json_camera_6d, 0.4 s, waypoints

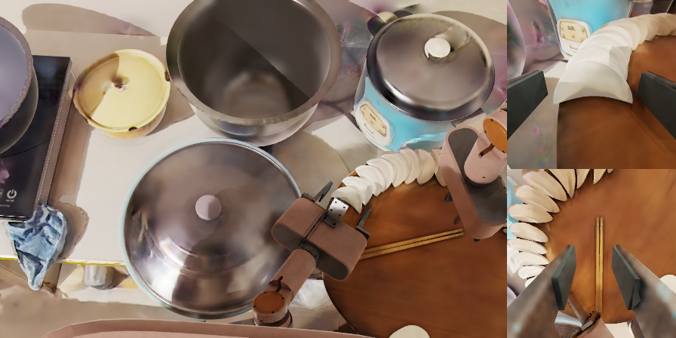R 332 64 855, 17 36 92, 22 89 -39, 32. L 173 59 974, 51 -49 70, 82 52 -24, 77. Camera 1066, 0 -40 -91
{"right": {"position": [0.332, 0.064, 0.855], "rotation": [0.960, -0.268, -0.077, 0.217, 0.893, -0.394], "gripper": 0.032}, "left": {"position": [0.173, 0.059, 0.974], "rotation": [0.247, -0.698, -0.672, 0.822, 0.519, -0.237], "gripper": 0.077}}

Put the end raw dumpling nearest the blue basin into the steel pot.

{"right": {"position": [0.330, 0.065, 0.856], "rotation": [0.960, -0.271, -0.075, 0.222, 0.892, -0.394], "gripper": 0.032}, "left": {"position": [0.174, 0.059, 0.975], "rotation": [0.250, -0.695, -0.674, 0.822, 0.521, -0.232], "gripper": 0.075}}
